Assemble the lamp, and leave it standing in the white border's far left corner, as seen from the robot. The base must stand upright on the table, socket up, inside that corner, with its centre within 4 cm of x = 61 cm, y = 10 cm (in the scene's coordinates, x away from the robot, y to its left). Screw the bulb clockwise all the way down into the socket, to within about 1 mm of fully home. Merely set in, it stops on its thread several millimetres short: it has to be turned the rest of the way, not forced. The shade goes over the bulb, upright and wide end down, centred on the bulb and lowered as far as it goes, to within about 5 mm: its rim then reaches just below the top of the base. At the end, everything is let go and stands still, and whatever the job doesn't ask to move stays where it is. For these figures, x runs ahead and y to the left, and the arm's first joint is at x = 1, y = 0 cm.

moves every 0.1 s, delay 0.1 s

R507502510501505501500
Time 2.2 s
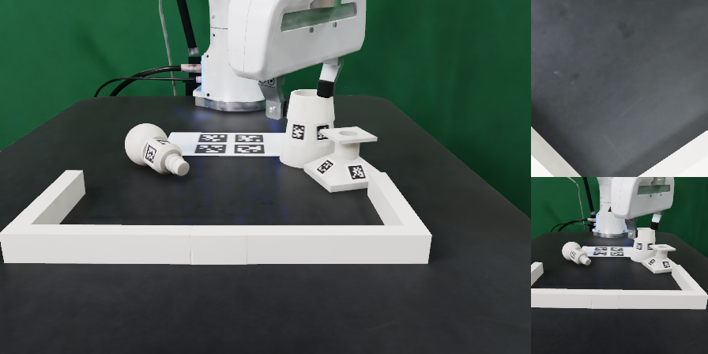C520 R508531381499600508559494581080e490407468

R513503521502510502500
R525505539503519504500
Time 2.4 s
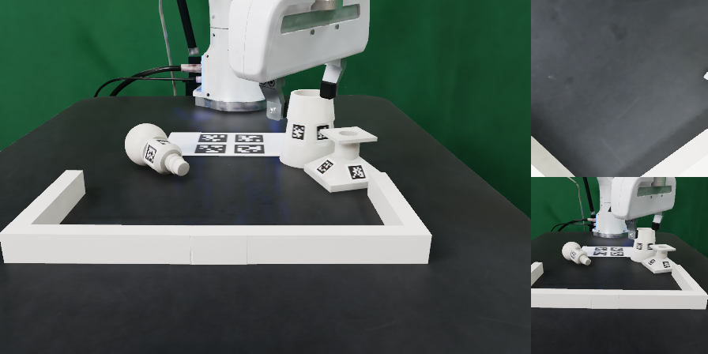C520 R509532384499600509563493577080e490406469

R531506549504527506500
R532507550504528507500
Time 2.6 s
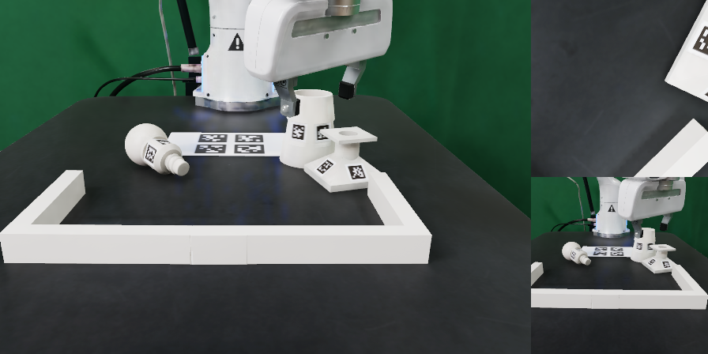C520 R515533393497599513576494565080e493405472

R528506543504528508500
R516503528503521506500
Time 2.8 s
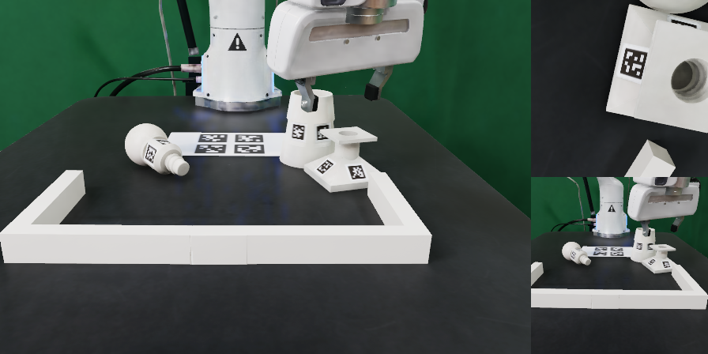C520 R522535403495598517588496547080e496403475

R510502518502512504500
R503500506500506502500
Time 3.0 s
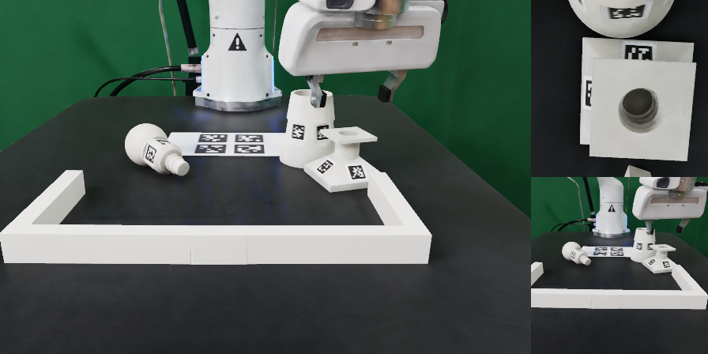C520 R526535409493598520594499534080e498402476

hold
hold
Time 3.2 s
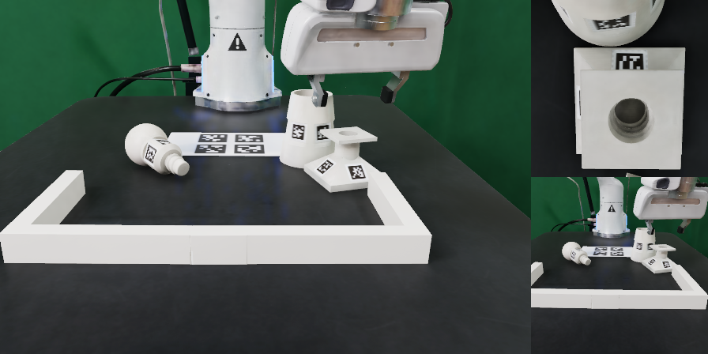C520 R527536410493598520595500531080e498402477

hold
hold
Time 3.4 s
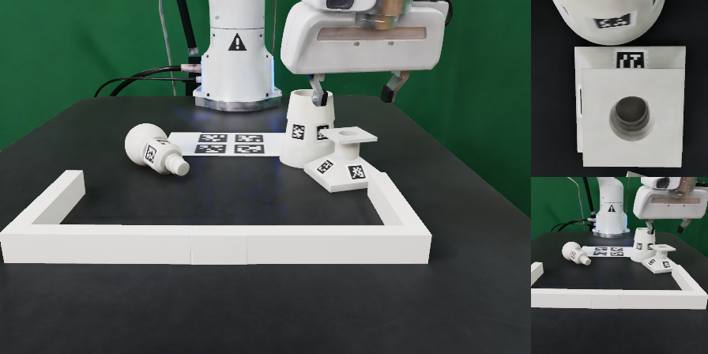C520 R526536410493598520595500531080e498402477

hold
R499512502
R498524503
R498532503500500499495
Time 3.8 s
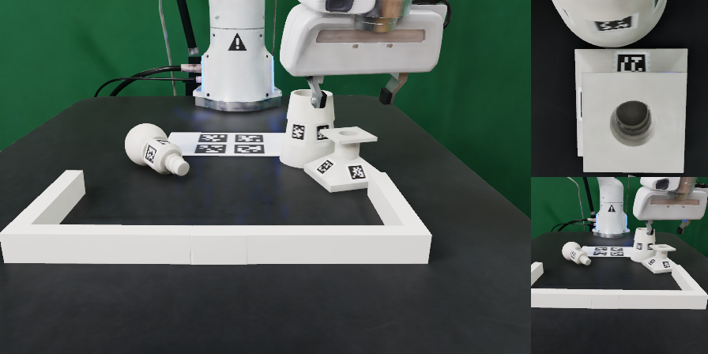C520 R526538410493598520595501531080e498403475

R499530502500500499495
R500519501500500500494
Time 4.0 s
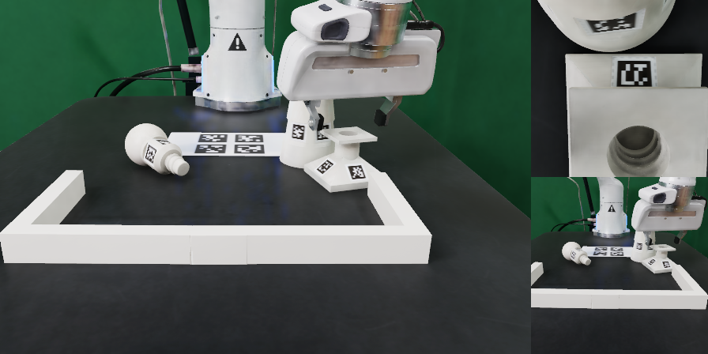C520 R526545411493598520595500531077e500406471

R500513500
R500505498
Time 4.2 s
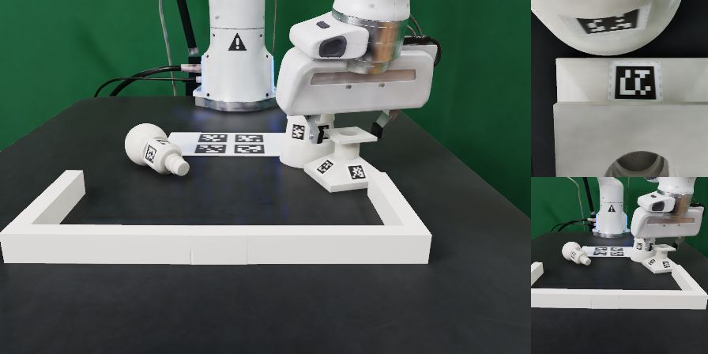C520 R525549412493598520595500531073e500408469

R501502499
R501500499
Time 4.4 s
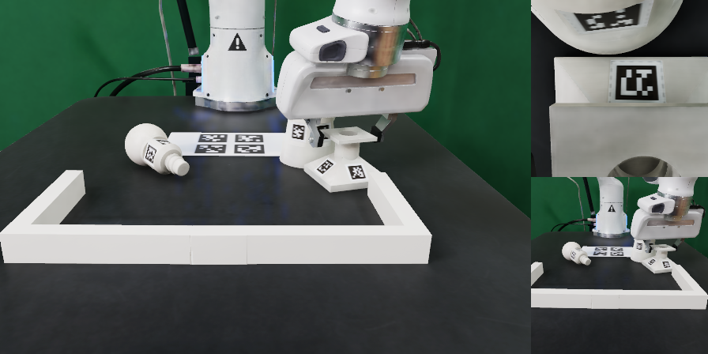C520 R525549412493598520595500531072e500408469

hold
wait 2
R500500499500500500460
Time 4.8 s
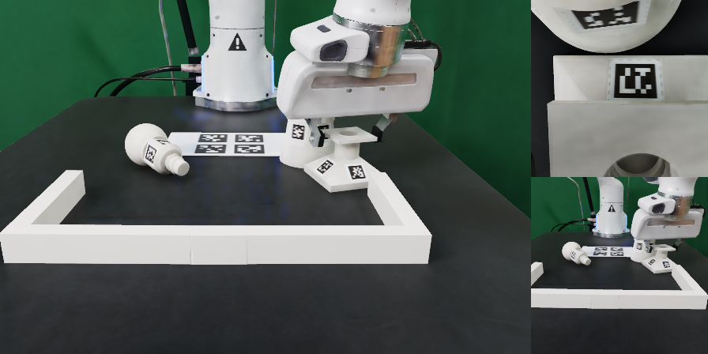C520 R526549412493598520595500531072e501408469

R500501500500500500460
R500501500500500500460
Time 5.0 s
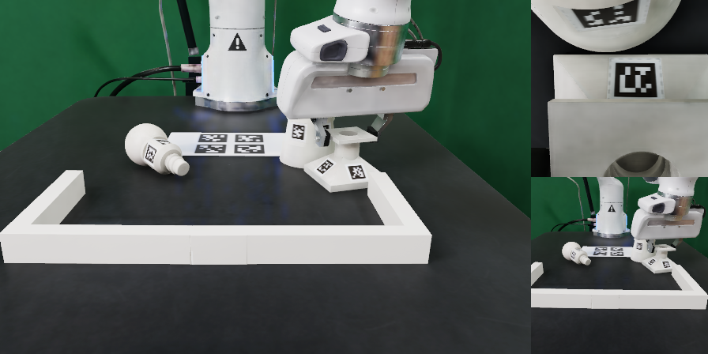C520 R526549411493598520595500531056e501408469

R499499501500500500460
R500499501500500500460
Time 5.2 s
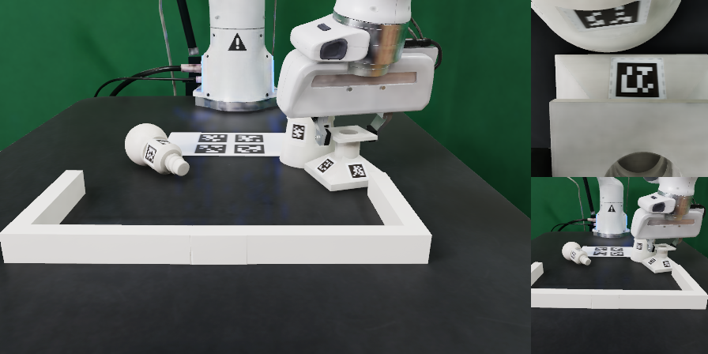C520 R526549411493598520595500531055e500408469

R500498500500500500460
R500486501
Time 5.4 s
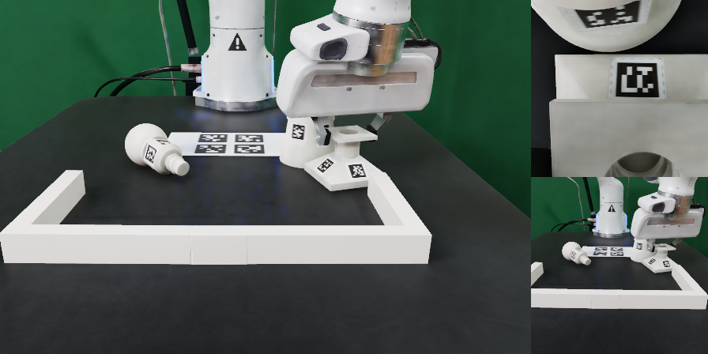C520 R526549411493598520595501531055e500408469

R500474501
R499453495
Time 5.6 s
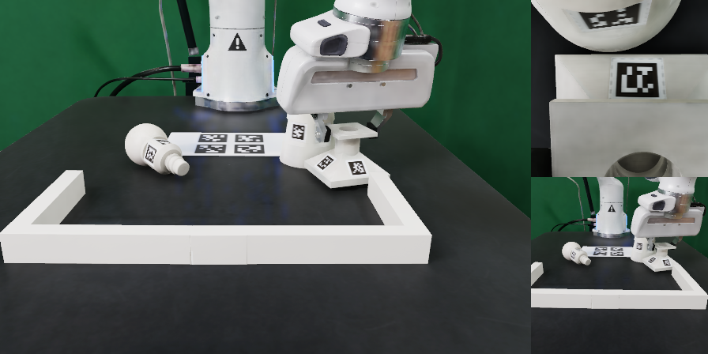C520 R525546411493598520595501531053e500406471

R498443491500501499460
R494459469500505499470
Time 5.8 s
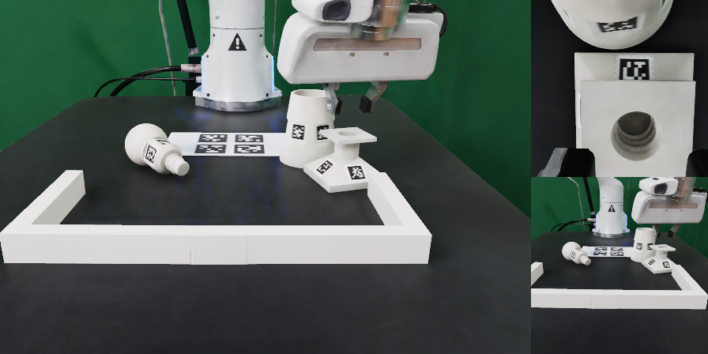C520 R525535410493598519595501531022e498402477

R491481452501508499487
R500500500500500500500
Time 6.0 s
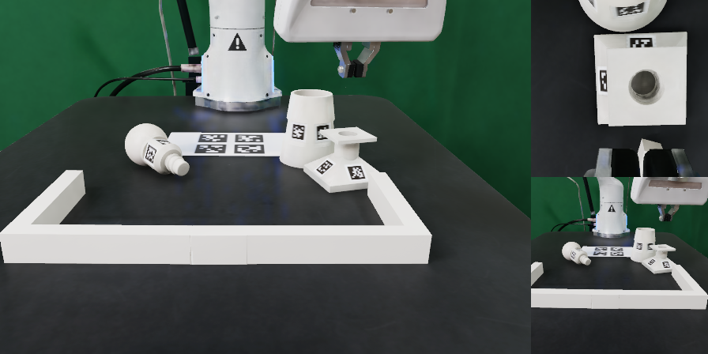C520 R524526402494598519597501526000e496400480

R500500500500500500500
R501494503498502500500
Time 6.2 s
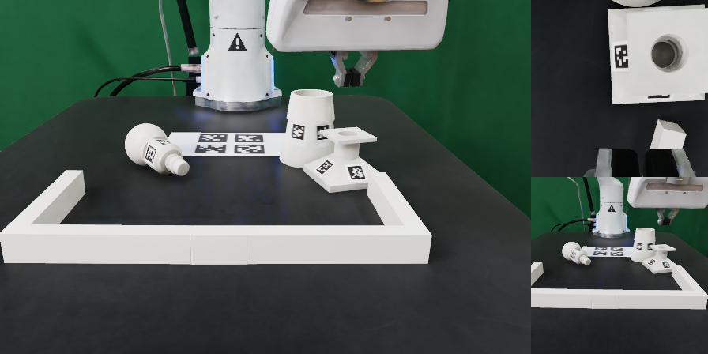C520 R523528401494598520597500526000e496402476

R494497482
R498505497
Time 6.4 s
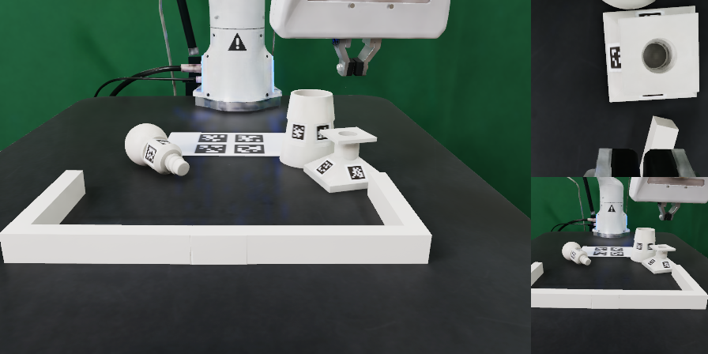C520 R522526399494598519597501524000e496401478

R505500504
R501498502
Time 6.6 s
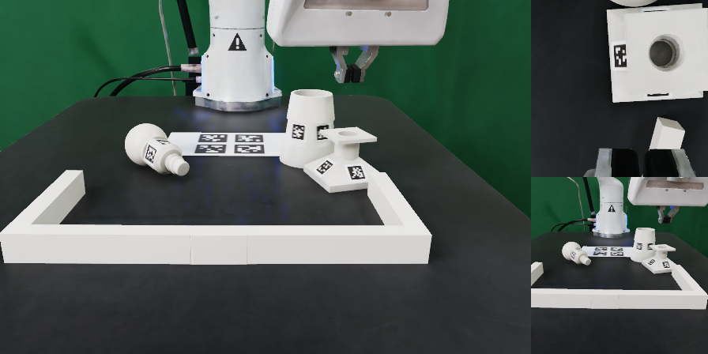C520 R523527399494598520597501525000e496402477

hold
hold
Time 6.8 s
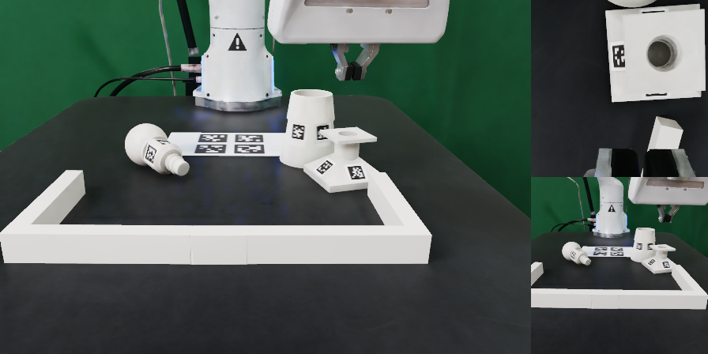C520 R523526399494598519597501525000e496402477

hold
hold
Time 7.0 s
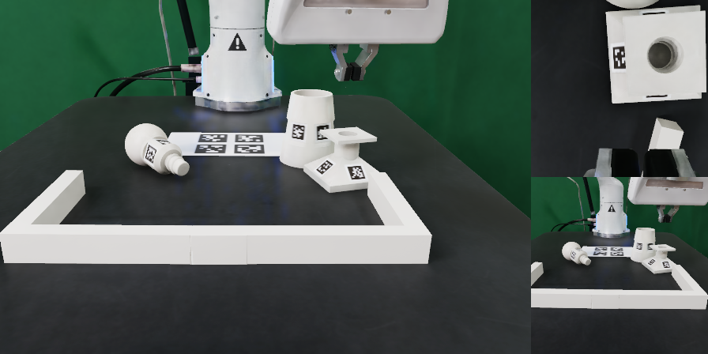C520 R523526399495598519597500525000e496402477

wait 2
R502506505500500500540
R503511510500500500540
R504516513500499500540
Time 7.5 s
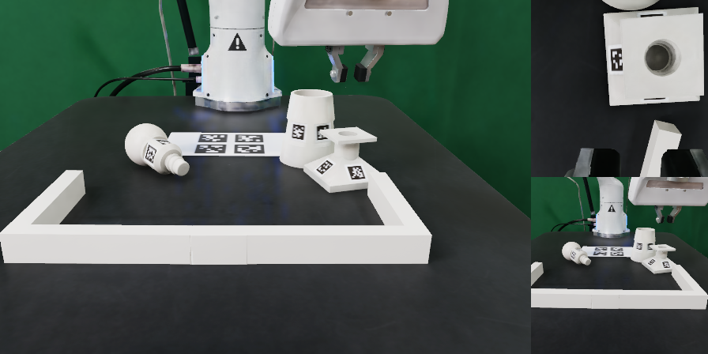C520 R523528401495598520597500525022e496402477

R503517513501498500540
R503518511501497500527
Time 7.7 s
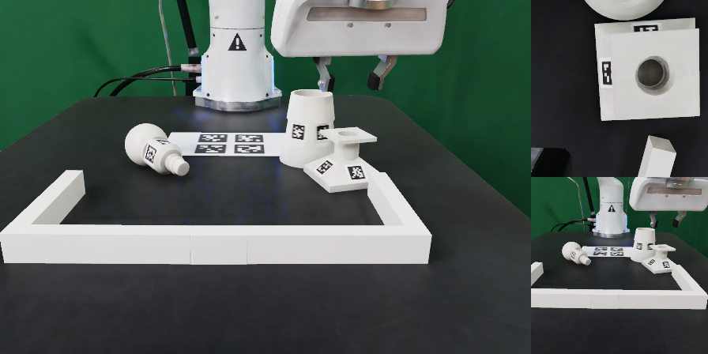C520 R524531404495598520597500526055e497402477

R502519510501497500510
R502520508
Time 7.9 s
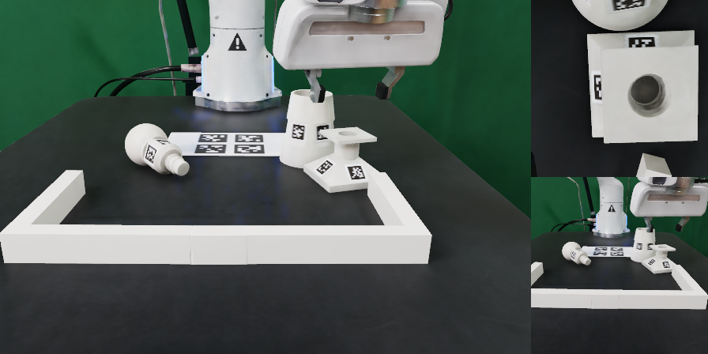C520 R525535406494598521596500528072e497403476

R501520507500498500500
R501520505
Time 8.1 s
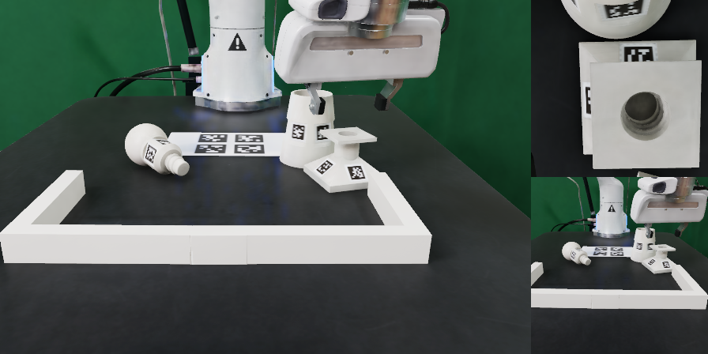C520 R525539408494598521596499529073e498404474

R500521505
R500521503
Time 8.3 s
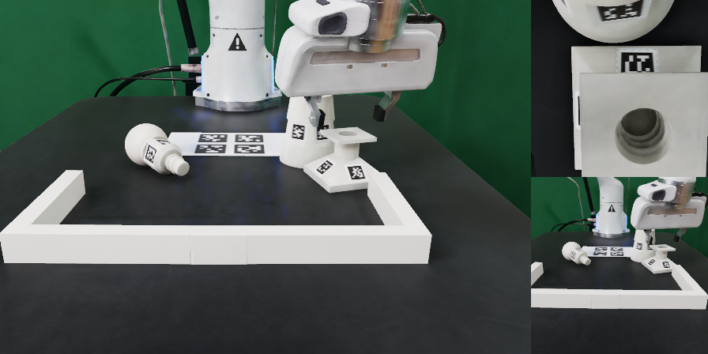C520 R525543409494598521595499530073e499406472

R499521502
R499516501
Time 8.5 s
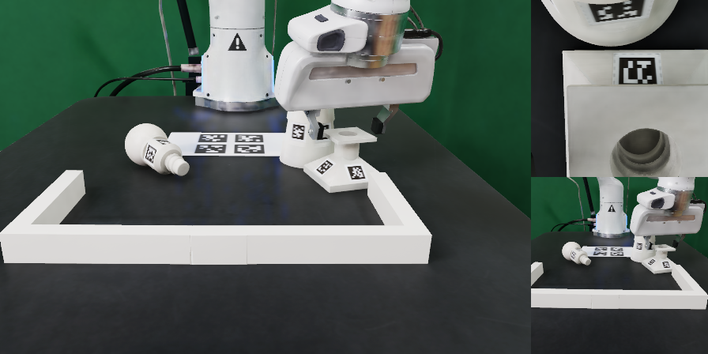C520 R525547410494598521595499530073e500408469

R499512500
R500505499
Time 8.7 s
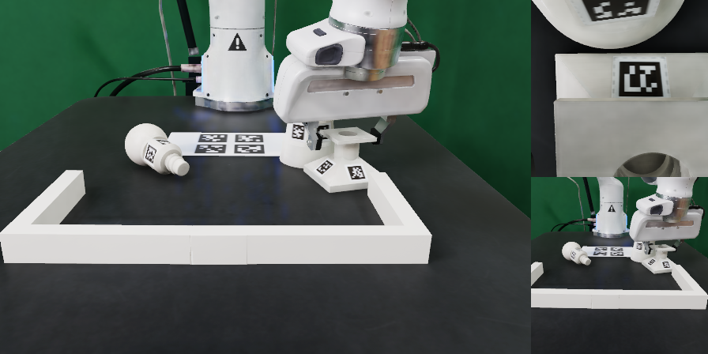C520 R525550411494598521595499530073e500409467

R500502499
hold
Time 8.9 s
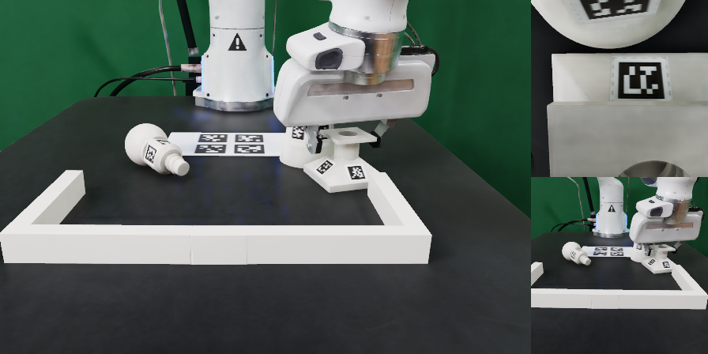C520 R525551411494598521595499530073e500410467

hold
hold
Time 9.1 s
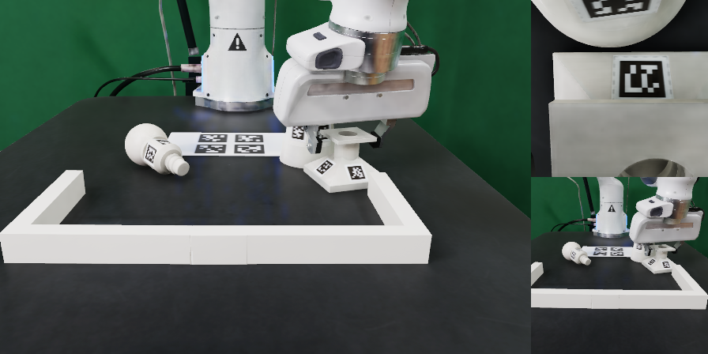C520 R525551411494598521595499530073e500410467

hold
R501498500500499501491
R502495501500499501491
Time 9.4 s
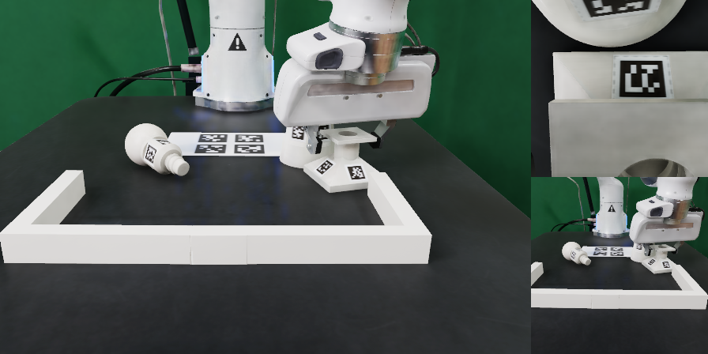C520 R525551410494598521595500531071e501410467

R502495501500500501460
R500497501500500500460
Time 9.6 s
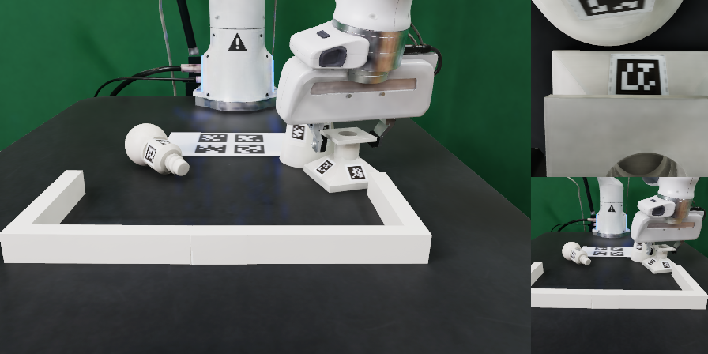C520 R526550410493598521595500531060e501409467

R499500501500500500460
R500500501500500500460
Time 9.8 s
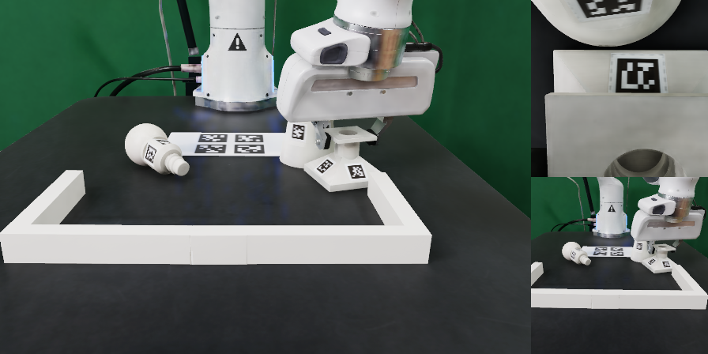C520 R526550411493598521595501531055e501409468

R500500500500500500460
hold
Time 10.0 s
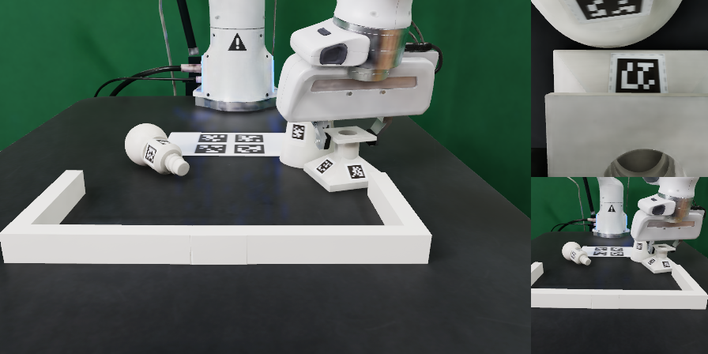C520 R526550411493598521595501531055e501409468

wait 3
R500484499
R500469499
R496454482500501500490
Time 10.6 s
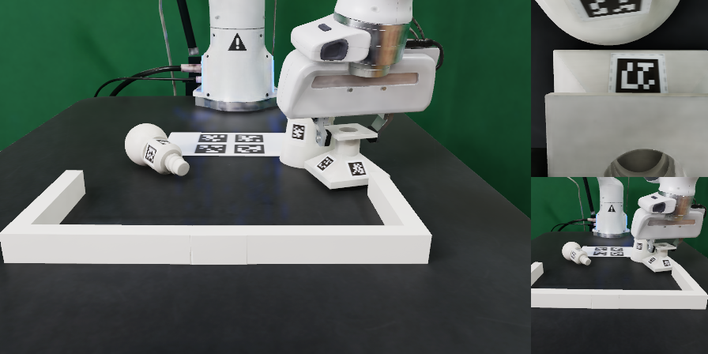C520 R526547410493598520595501531055e500407470

R494454465500503499490
R490480444501508499490
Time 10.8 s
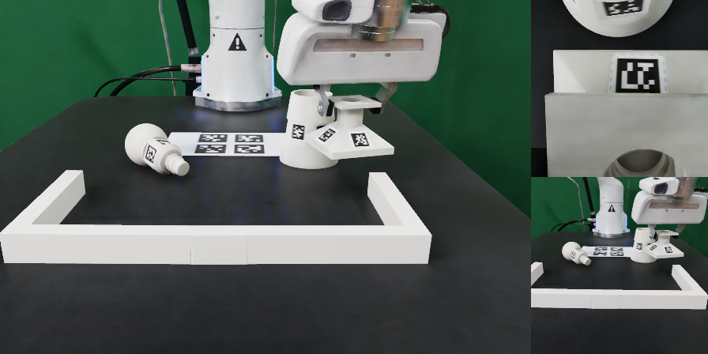C520 R525536405493598519596501530055e498404474

R490503437502512500490
R492520436502514500490
